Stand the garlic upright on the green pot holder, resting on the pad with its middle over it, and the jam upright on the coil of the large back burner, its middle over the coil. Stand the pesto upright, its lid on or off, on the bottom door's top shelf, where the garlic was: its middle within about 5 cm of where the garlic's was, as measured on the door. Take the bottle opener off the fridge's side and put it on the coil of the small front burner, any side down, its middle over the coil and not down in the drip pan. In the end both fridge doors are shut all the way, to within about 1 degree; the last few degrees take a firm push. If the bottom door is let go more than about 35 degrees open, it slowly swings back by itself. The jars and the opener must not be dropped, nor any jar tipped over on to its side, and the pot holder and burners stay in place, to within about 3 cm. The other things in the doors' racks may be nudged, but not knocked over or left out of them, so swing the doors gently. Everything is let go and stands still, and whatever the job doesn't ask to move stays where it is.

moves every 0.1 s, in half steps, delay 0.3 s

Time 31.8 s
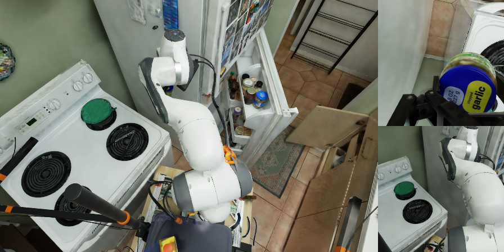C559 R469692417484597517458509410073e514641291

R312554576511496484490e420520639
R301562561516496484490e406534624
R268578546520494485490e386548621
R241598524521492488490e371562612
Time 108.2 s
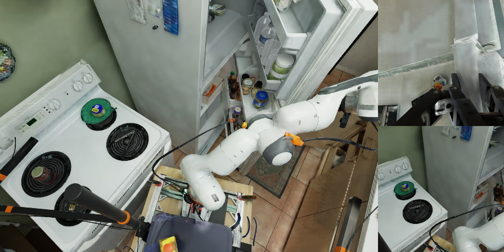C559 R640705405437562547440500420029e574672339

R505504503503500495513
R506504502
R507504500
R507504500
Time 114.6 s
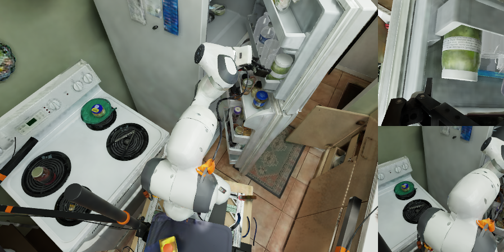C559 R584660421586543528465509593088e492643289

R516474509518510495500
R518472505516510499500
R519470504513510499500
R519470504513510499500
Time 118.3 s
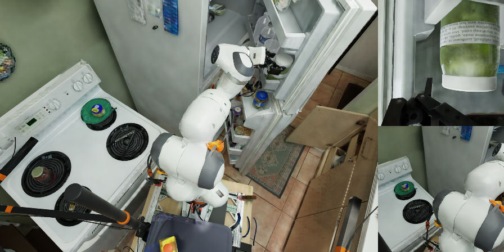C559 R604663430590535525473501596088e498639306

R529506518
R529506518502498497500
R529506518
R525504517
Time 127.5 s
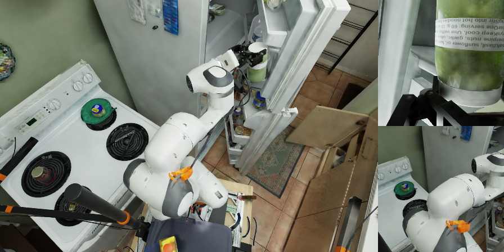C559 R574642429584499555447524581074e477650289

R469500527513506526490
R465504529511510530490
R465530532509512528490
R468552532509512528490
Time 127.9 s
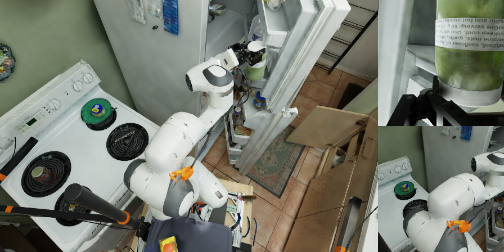C559 R572641431583500555446519582074e477649289

R481580523505510521490
R491598516502510514490
R501610506501508508490
R505590496501508506490
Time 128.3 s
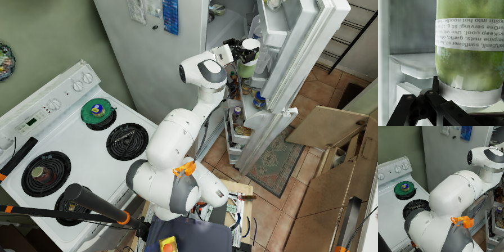C559 R567644435584508553446508584074e480648290

R508588489502508501490
R506588487503508500490
R505598489504508498490
R505582489503508500490
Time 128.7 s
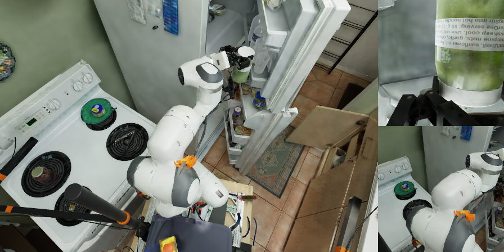C559 R566657439584513553446505584074e480647293

R506586487503506500490
R508586489503506500490
R508586489502506497490
R514588488502506497490
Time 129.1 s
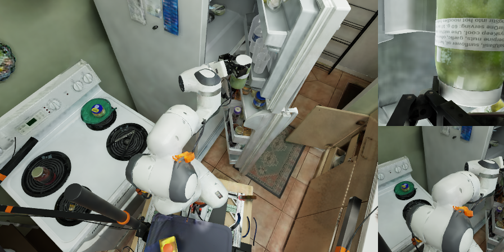C559 R566669439585513552447505585074e479647296

R518586485502508497490
R525568481505508496490
R532554478505506496490
R539536476505506493490
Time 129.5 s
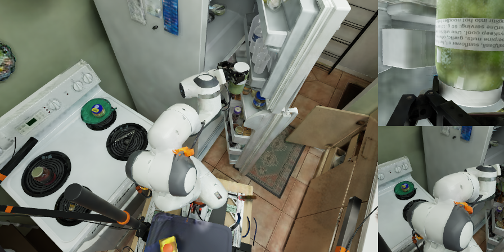C559 R567681440584513552447505584074e479646299

R543528474505504493490
R544524472505504493490
R548522470505504493490
R549520468505504496490
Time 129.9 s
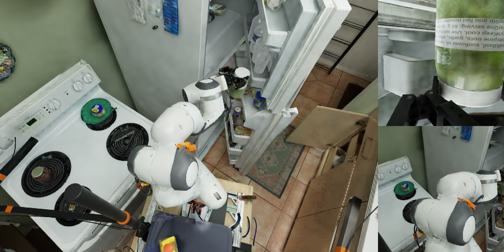C559 R570689440584513553446505584074e480645303

R547518467505504496490
R545514468504502498490
R543512467
R542512468503500500490
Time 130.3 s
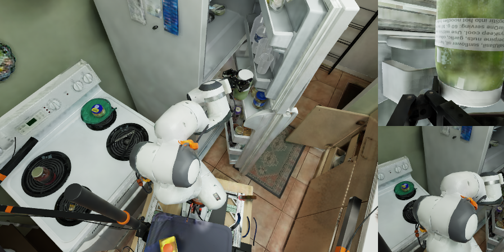C559 R575691439583510554445505583074e481644305

R540514467503498500490
R523542470
R505572472
R488592475
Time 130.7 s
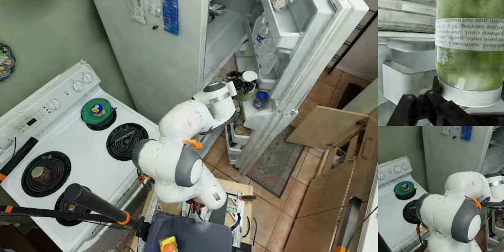C559 R580692437582508556444505582074e483643306

R479590478
R475576480504504498490
R481548482505504496490
R485536482506504495490
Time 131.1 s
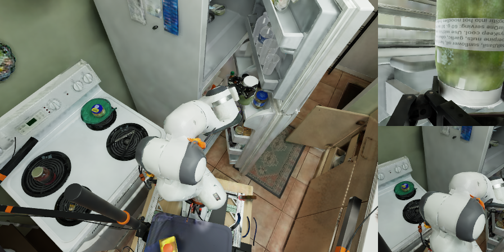C559 R582701436581511557442505582074e486642307

R489528480506504495490
R489526480506504495490
R490526479505504493490e506498495
R490522479505504493490e507498493
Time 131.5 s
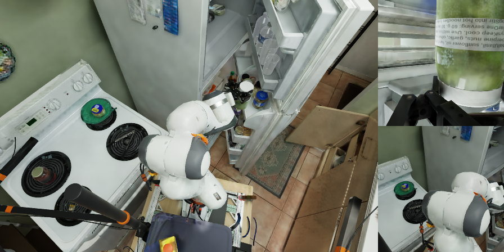C559 R579710436581512557442505581074e488641309

R490520479505504493490
R494520477505504496490
R498518474505504496490
R501514474505504496490
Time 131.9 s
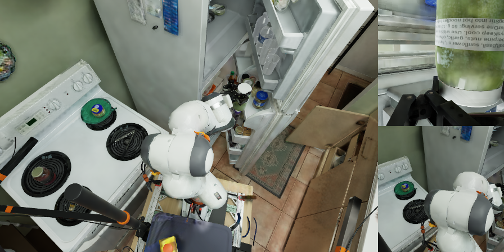C559 R577714436581511557442505581074e490641310

R501508474505504493490
R501502474505504493490
R500498476505504493490
R500498476505504493490
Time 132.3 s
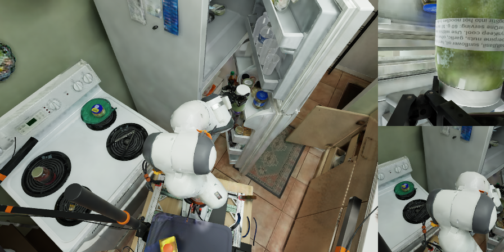C559 R576717436581512557442504581074e492640311

R500496476505504493490
R499498477503504495490
R498496482
R496492488
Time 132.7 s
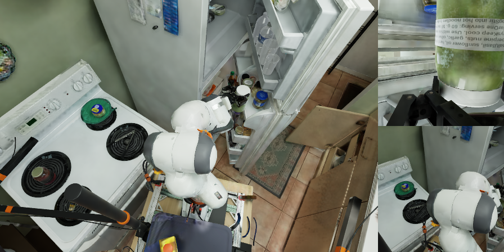C559 R576717436582511557442504582074e492640311

R496490492
R498492496
R498496499
hold
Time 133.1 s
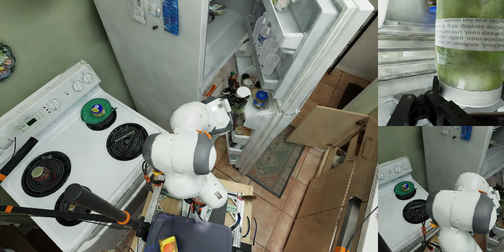C559 R577717434582509556443505582074e492640311

R503504500
R503504500
R503504500
R503504500
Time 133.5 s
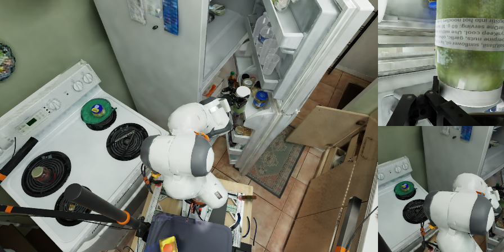C559 R576716433582508557443505582074e490641309

R502504501
R503504502
R503502502
R503502502
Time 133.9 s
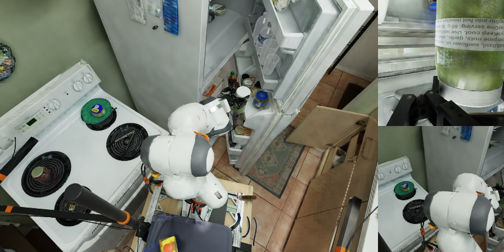C559 R576716433582508556444504583074e490641310

R532500500500506500490
R563500497499514502490
R577498498499518502490
R590498504499520502490
R595498510497520500490
R591500512497518500490
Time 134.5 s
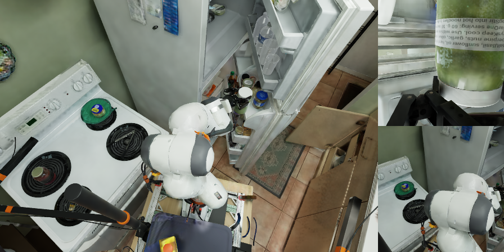C559 R580716431584508553447504584074e491640311

R587502515496516502490
R571506513496512502490
R559506514496508502490
R547508513497506500490
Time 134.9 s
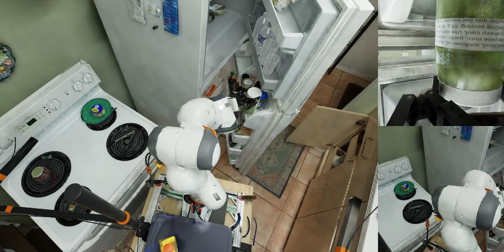C559 R592715430589507545455503589074e496639316

R541506514
R534512514
R527518514
R521524515
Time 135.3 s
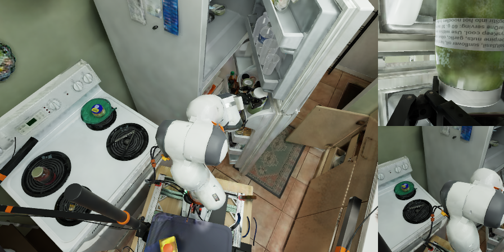C559 R600716430591509540460503592074e501639320

R516528516
R511536515
R509544516
R505550518
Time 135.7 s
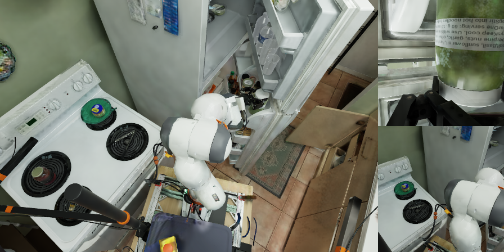C559 R602719430592509538461503592074e505639322

R500554517
R497548518
R497542515
R497534515
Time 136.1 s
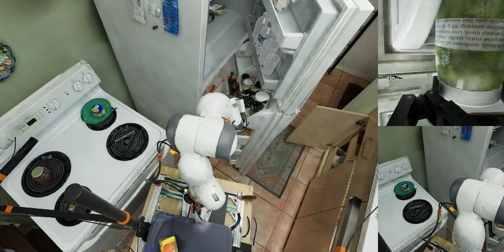C559 R603724430592510537462505592074e509639325

R495528514
R495518514
R495510514502496497490
R495506514
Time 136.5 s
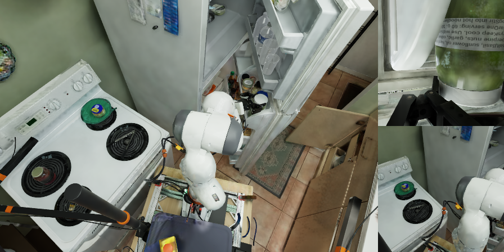C559 R604730430592510537462505592074e514639328

R494506513
R494506513
R495506511
R496506512501494498515
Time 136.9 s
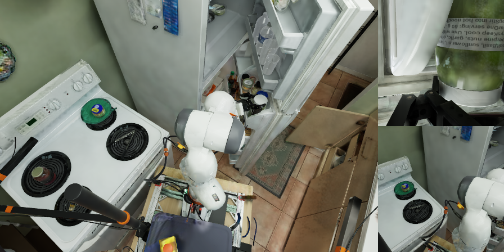C559 R604731430592510537462505593074e515639329

R497506508500496500515
R499506504502498501515
R500512500499500504509
R498520496
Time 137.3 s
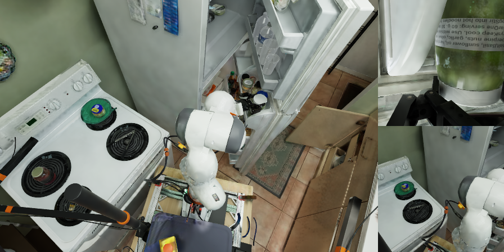C559 R603731432592508539461504592077e516639329

R500522493497500505500
R500522493497500505500
R500518493
R499514494
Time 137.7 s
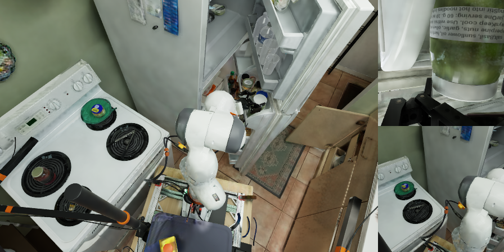C559 R603729433592506539460504592088e516639330

R498506496
hold
R483488493
R469476485
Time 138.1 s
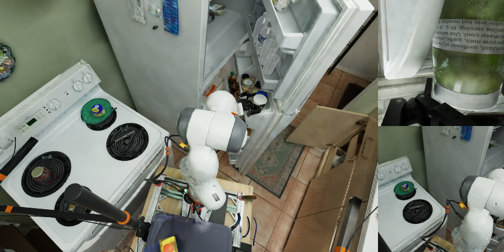C559 R603732432592508539461504592088e517640330

R454464478499500502500
R446454469499502504500
R442448467496500512500
R445448467492500519500e410496413
